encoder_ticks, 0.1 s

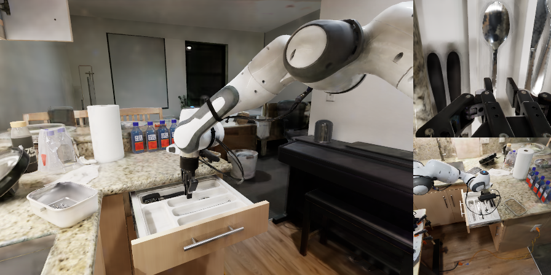R joints 3 52 14 -81 -11 135 -67, 719 185 -57, 5 5 -100, -100 4 -5, 20. Camera 30 451 344, 87 -44 -22, -46 -89 -2
2083,2636,2208,1129,1921,3587,1281,20

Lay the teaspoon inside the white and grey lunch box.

2061,2656,2213,1116,1916,3632,1238,20
